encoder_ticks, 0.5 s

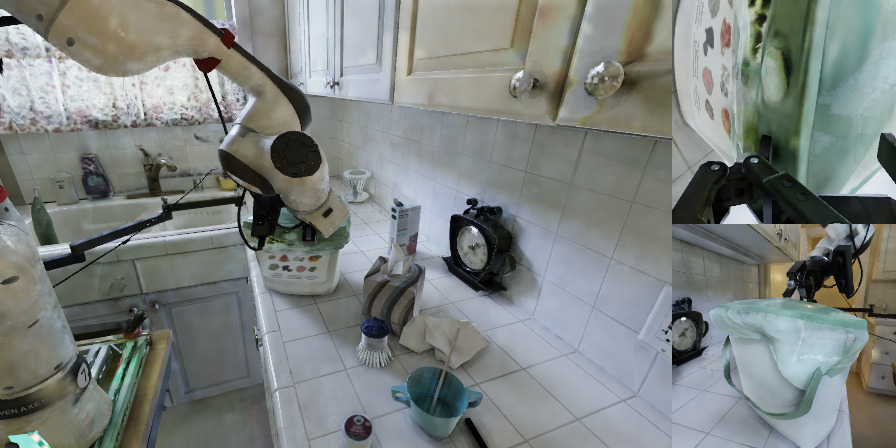R joints 28 -9 -20 -143 70 135 -29, 493 202 218, 22 74 -63, 18 60 77, 78. Camera 333 -498 520, 28 88 -40, 95 -30 0
2365,1949,1826,425,2849,3587,1722,78

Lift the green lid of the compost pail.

2350,1882,1827,459,2781,3538,1851,78
